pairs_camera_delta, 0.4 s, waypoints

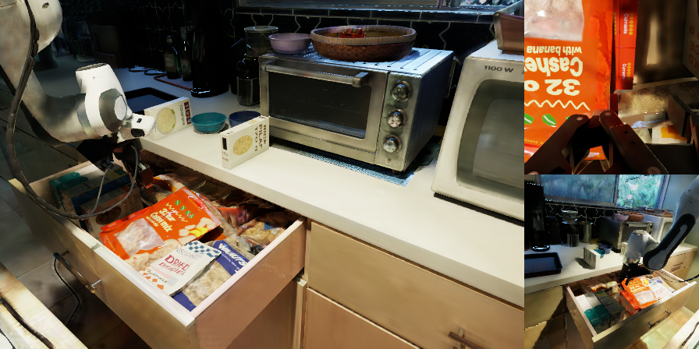R -328 35 968, 15 80 58, -68 -35 65, 51. Camera 673, -3 -87 -49

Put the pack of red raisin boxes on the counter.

position x=+5 y=+44 z=+19 rotation rx=-0.1 ry=+0.1 rz=+0.0
